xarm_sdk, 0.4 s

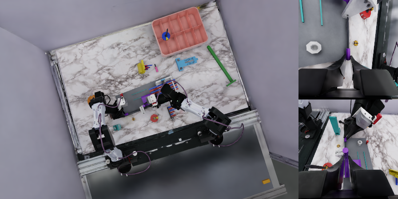R 269 60 118, -7 96 -26, 100 7 1, 14. L 258 210 34, -30 -73 -62, -86 -7 50, 12. Camera 228 49 1462, 5 -1 -100, -29 -96 0
right.set_servo_cartesian([269.4, 60.3, 118.4, 178.9, -74.8, 95.2])
right.set_gripper_position(131)
left.set_servo_cartesian([258.5, 210.0, 34.2, 140.9, -37.3, -59.0])
left.set_gripper_position(115)

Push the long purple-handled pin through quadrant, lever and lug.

right.set_servo_cartesian([261.4, 65.8, 117.0, 169.1, -76.2, 106.1])
right.set_gripper_position(0)
left.set_servo_cartesian([258.4, 210.3, 34.1, 141.0, -37.2, -59.1])
left.set_gripper_position(0)
